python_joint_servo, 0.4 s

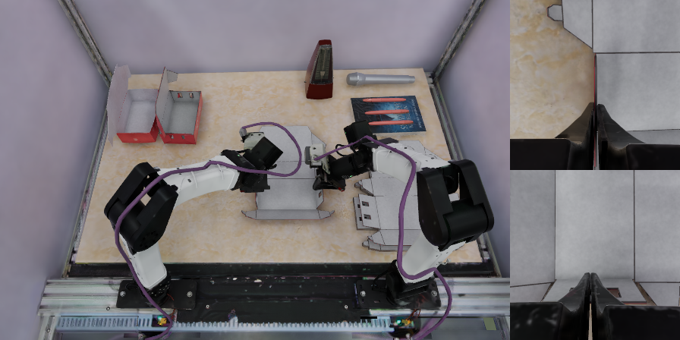R joints 15 95 54 -30 -47 -66, 285 -119 64, 0 77 -64, 100 -1 -1, 0. L joints -46 102 66 -28 -20 -42, 295 51 54, 50 -5 -86, -1 -100 6, 2. Camera -165 19 969, 49 3 -87, 0 -100 -4
right.servo_j([0.270, 1.667, 0.942, -0.516, -0.826, -1.156])
right.gripper.move(0.000)
left.servo_j([-0.803, 1.786, 1.145, -0.492, -0.342, -0.735])
left.gripper.move(0.002)

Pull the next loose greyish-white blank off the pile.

right.servo_j([0.267, 1.654, 0.944, -0.516, -0.842, -1.161])
left.gripper.move(0.000)
